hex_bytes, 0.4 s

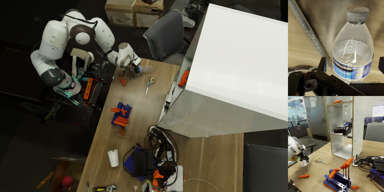R -49 1224 656, 29 96 -3, -3 4 100, 82. Camera 1271, 0 95 30, 100 0 0

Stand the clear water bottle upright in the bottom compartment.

7FC80388B800800800000
